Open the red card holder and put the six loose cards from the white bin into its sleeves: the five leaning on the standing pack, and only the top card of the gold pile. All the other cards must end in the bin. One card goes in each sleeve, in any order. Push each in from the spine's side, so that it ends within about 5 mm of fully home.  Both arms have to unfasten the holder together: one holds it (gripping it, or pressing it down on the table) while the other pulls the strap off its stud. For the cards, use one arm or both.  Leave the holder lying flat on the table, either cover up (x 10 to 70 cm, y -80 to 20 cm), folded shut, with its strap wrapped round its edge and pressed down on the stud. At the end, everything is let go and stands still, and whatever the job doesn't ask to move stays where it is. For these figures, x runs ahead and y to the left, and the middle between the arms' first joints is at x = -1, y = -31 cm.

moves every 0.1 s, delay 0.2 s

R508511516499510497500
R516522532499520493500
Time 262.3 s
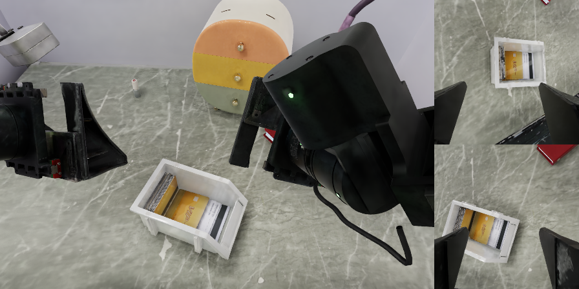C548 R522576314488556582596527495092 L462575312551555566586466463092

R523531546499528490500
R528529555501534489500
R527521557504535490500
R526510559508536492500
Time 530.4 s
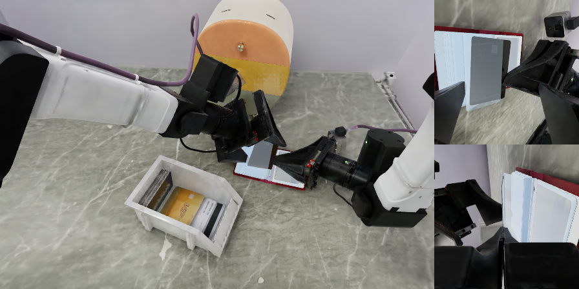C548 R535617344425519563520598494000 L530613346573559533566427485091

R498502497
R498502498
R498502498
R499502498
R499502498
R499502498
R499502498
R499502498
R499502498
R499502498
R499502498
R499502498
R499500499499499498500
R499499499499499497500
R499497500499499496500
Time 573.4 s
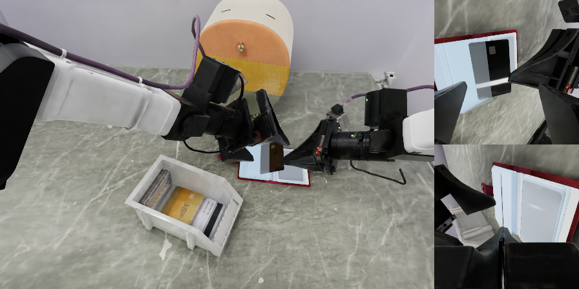C548 R540618343423548542550587492000 L532612347574557535565425484091

R494500501501500507500 L499501500
R494499501501500507500 L499501500
R494499502502500507500
R493499502502499507500
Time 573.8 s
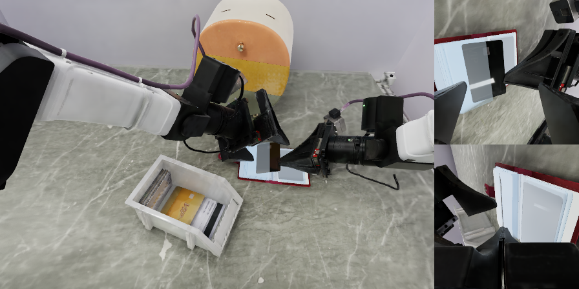C548 R538619344421543543544589492000 L532612347574557535565425484091

R493498502502499506500
R493498502502499506500
R494497501502500506500
R494497501502500507500
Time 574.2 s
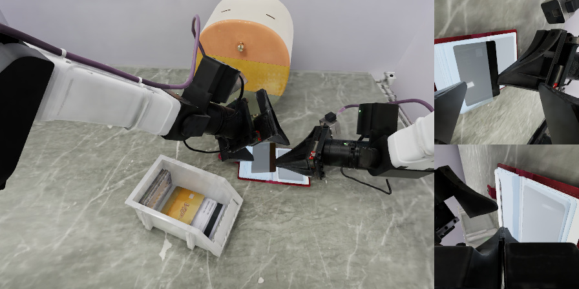C548 R536620344418538543539592493001 L532612347574557535565425484091

R496496501502499505500
R498495501502499504500
R499494501
R499494501
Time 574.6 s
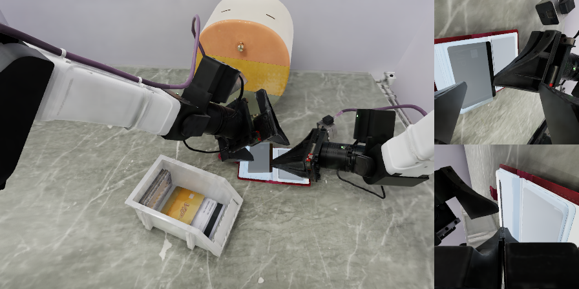C548 R535621344417534544535593493001 L531612347574557535565425484091

R499494501
R499494501
R499494501
R499494501
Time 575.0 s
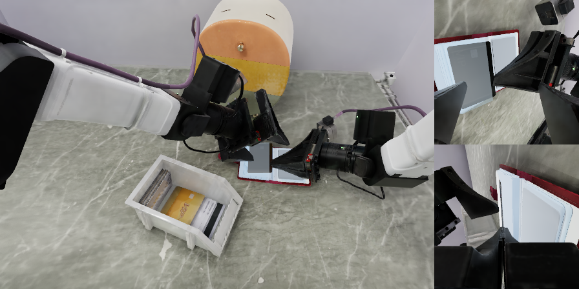C548 R535621344417534545535593493001 L531612347574557535565425484091

R499494501
R499494501
R499494501
R499494501
R499494501
R500496501501499500500 L500494500501500500500
R501499500500500500500 L500488500502500499500
R501499500 L500483501503500498500
L500478501503500497500
L493478501503499497500
L487478503502497498500
L483479504502496498500
L482478506502496498500
R502497500500501501500 L487481509502496498500
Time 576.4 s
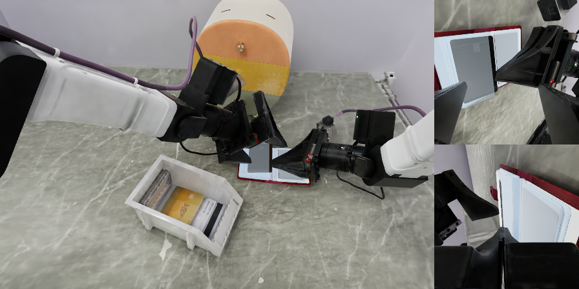C548 R535621344417534544535594493001 L529613344574558534566426485091

R502495500500501502500 L493484510502497498500
R503493500 L503475516506498495500
R503492500501500503500 L504478516506498496500
R504491500501500504500 L505481516506498496500
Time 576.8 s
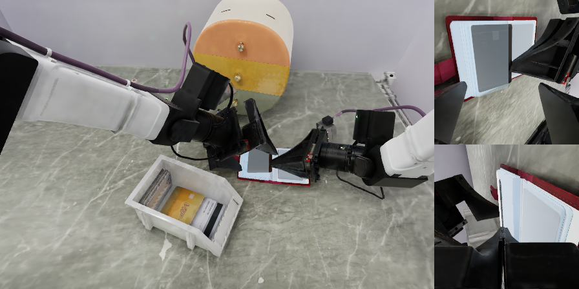C548 R534621344417534544534594493001 L525616343571562532568428489091

R504489499501500505500 L505480516506498496500
R505487499502500505500 L505480516506498496500
R506486499502501506500 L505480516506498496500
R506486498502501506500 L505480516506498496500
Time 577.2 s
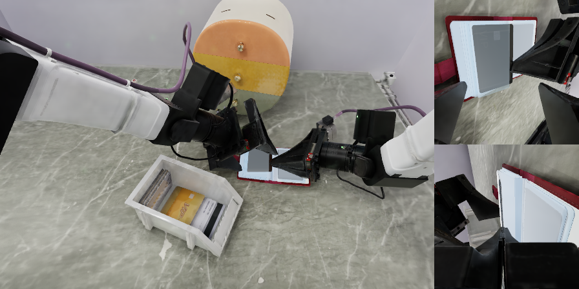C548 R534620344416532544532594493001 L525616343571562532568428489091

R506488499502501505500 L505480516506498496500
R505489499502500504500 L505481516506498496500
R505491499502500503500 L505481515506498496500
R505492499 L504481514506498496500
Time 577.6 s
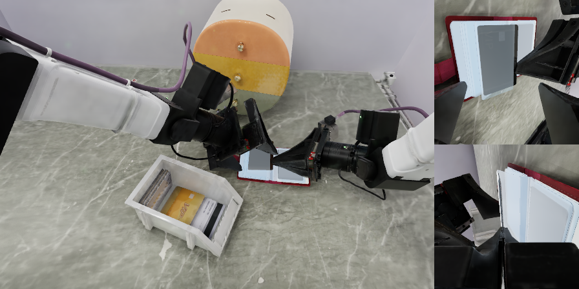C548 R535618344416529545529595493001 L525616343571563532568428489091

R505493499 L504482511505499496500
R506494500 L504484509504499496500
R505494500 L504486506504500496500
R504495501 L504488503503500497500
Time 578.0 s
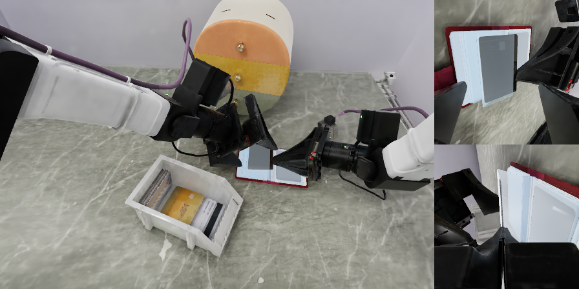C548 R534617343415528544528596493000 L525615346571562535568428489091

R502496501 L503490502503501497500
R501496501 L502492501
R500496502 L502493500
R500497502 L501495499
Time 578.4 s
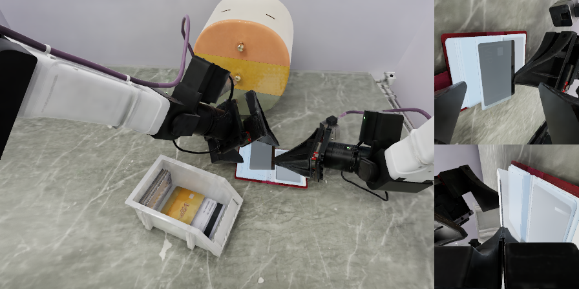C548 R535617343415527544527596493000 L526613347572559536567427488091

L501496498
L500496498
L500497498
L500497498
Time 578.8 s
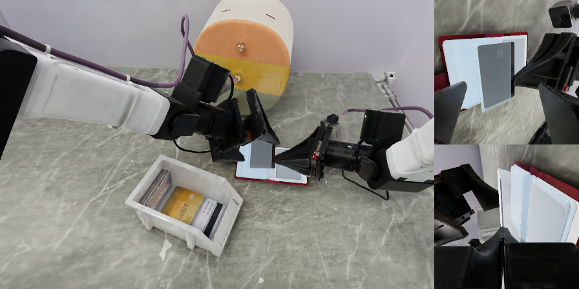C548 R535616343415527545527596494000 L527613347572559537566426487091

L500497498
L500497498
L500497499
L499498499
hold
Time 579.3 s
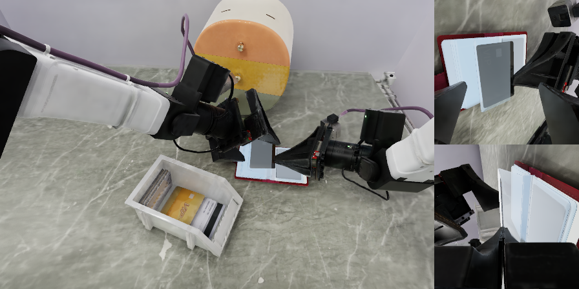C548 R535616343415527545527596494000 L527612347573558536566426487091

hold
L499503499
L499503499
L499503499
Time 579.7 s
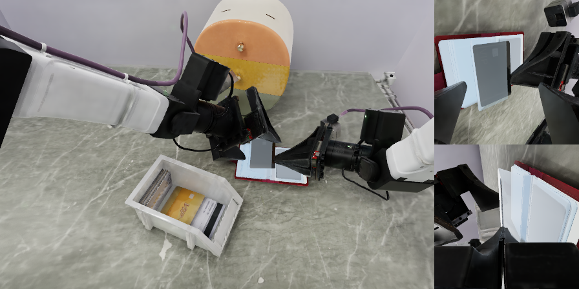C548 R535616343415527545527596494000 L527611347573558536565426486091

L502503498
L505503498
L507504497499501500500
L510504497
L513504497500502500500
L515504497
L513507498
L512512497498502501500
R501500501500500500509 L509517496497501502500
R501500501500500500509 L508520496497501502500
R500503500499500495510 L508521496497501503500
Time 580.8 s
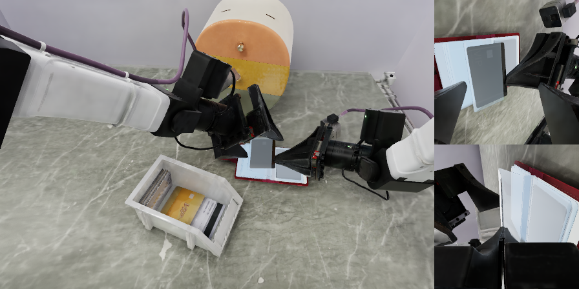C548 R535616343415527545527596494001 L528609347574556537565425485091

R499506499498500491500 L508521495497501503500
R498508499498500487505 L508521495497501503500
R499508499498500484500 L508520495497501502500
R497511497497500483505 L508520496497501502500
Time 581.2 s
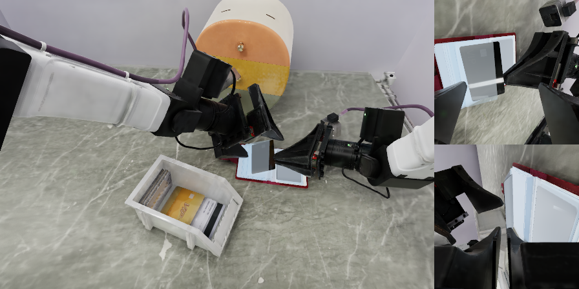C548 R536616344416531545531595493011 L528610347574556537565425485091

R496515494496500482500 L507520496497501502500
R497517493496500481506 L507518496497501502500
R498517493496500481500 L504510498
R499514495497499486500 L502508498
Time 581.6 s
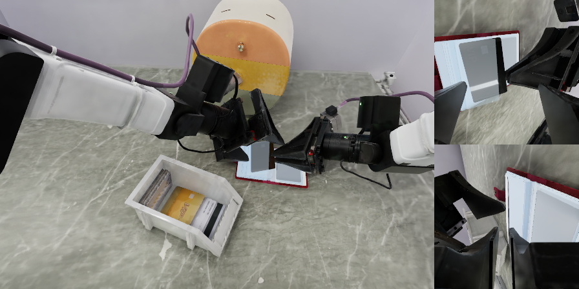C548 R535617345422543545544589492016 L529613347574558535565426485091

R500510495497499490500 L499508498
R501508495498499494500 L498508499
R500506495498499496500 L498508498
R499504495499499497500 L498507498
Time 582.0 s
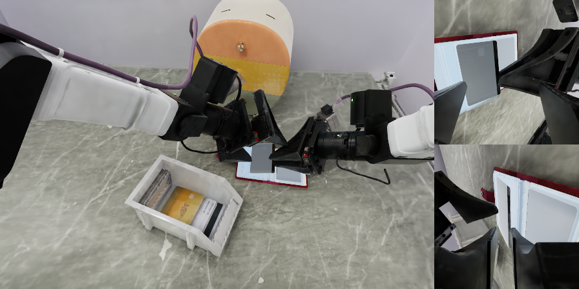C548 R535619345426552544553584490019 L531613347574557535565425484091

R498503496 L497507498
R498502497 L497507498
R498500497 L497507498
R498501497 L497507498
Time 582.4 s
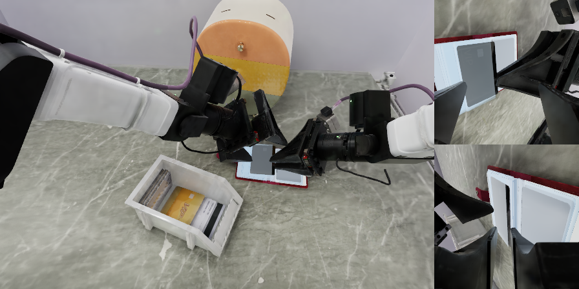C548 R535620344428554544555583489019 L531613347574557535564425485091

R498501497 L497507498
R499501498 L497507498
R499501498 L498506498
R499501498 L498506498
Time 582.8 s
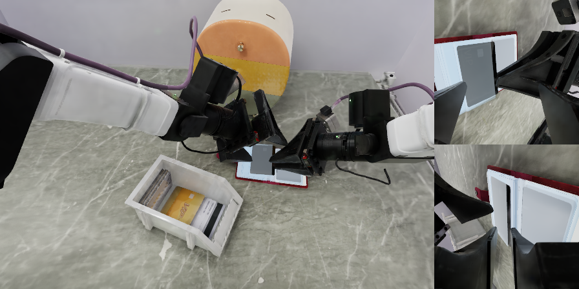C548 R535620344428554544556582490019 L531613347574557535565425485091

R499500498 L498506498
R499500498 L498506498
R499500498 L498506498
R499500498 L498506498
R499501498 L498506498
R499500498 L498506498
R498500498 L498506498
R498500498500499501493 L498506498
R498500498500499500493 L498506498
R498500498500499500491 L498506498
R498500499 L498506498
R499499500500500501491 L498506498
R500499501501500501492 L498506497
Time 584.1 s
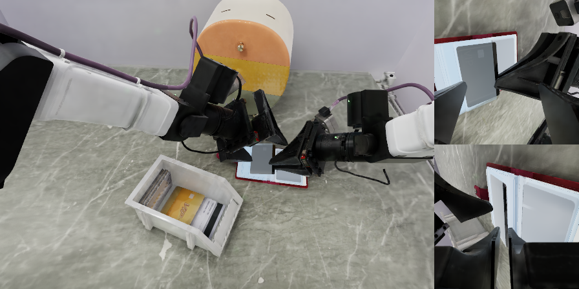C548 R535621343428555542556582489009 L531613347574557535564425485091

R500499501501500501494 L498506497
R500500500501500500495 L498506497
L498506497
L498506497
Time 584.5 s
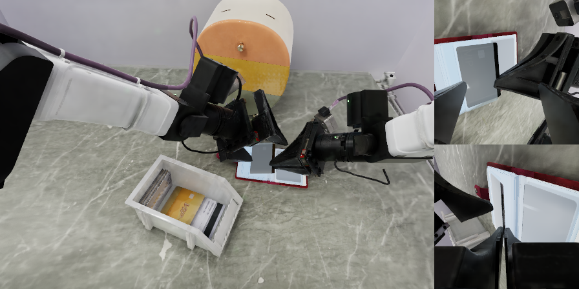C548 R535620343427554542556582490005 L531613347574557535564425485091

L498506497
L498506497
L498506497
L498506497
L498506497
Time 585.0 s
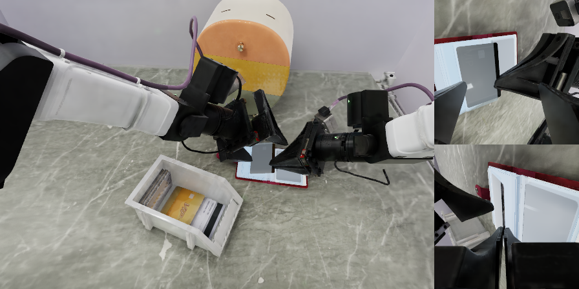C548 R534620343427554543556583490004 L531613347574557535564425485091

L498506497
L498506497
L498506497
L498506497
L498506497
L498506497
L498506497
L498506497
R500500500 L498499498499500501500
L499492499501500500500
L499486500502500499500
R500501500 L500480500503499497500
R500501500 L495480500502499498500
R500500500 L490480499502498498500
R500499500500500503496 L486480498501498498500
R500498501500500506496 L482481498501497499500
R499497501501500509496 L486484500
R500498501501501510496 L492486501501499499500
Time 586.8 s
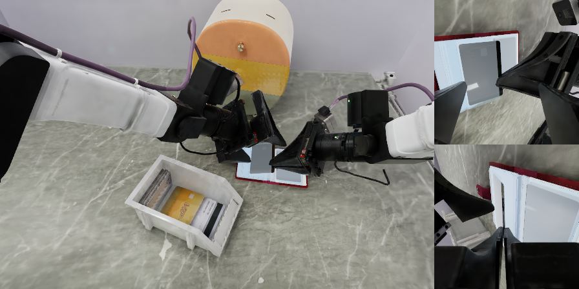C548 R534620343426553543555583491004 L529614346573558536566426486091

R502500501501501510497 L494489502
R502501500500500510498 L495491502500499499500
R503501501500500509499 L496494502
R503500501500500510499 L496494502
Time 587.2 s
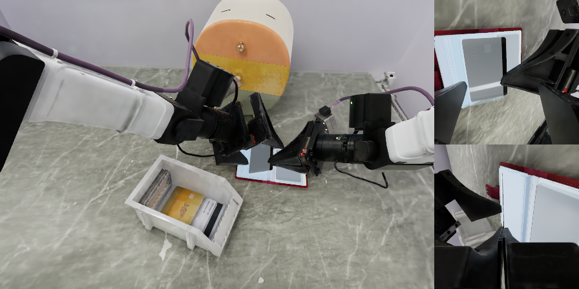C548 R533618344423545544547588493001 L529614345573558536566426486091

R504499501501500511499 L496494502
R504497501501500512499 L496494502
R504495501501500513499 L496494503
R504492501501499514499 L496494502
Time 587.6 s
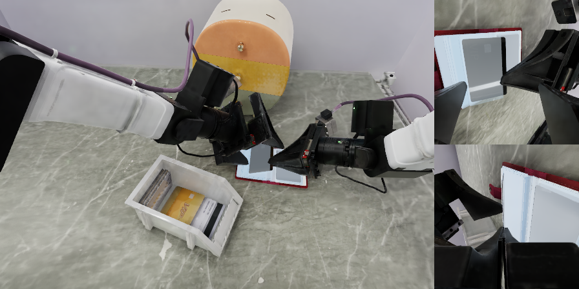C548 R533619343420540545541591494001 L529614345573558536566426486091

R504490501501499515499 L496494502
R503490501501498512499 L496494502
R502489501501498510499 L497495502
R502491501501499507499 L497495501
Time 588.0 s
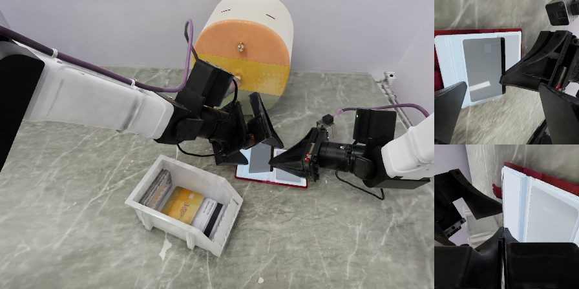C548 R534619343417532546533594494001 L528613345573558536565425487091

R503495501500499505499 L497495501
R504497501500499504499 L498496501
R504497501500499503499 L499496501
R503498501 L500496501
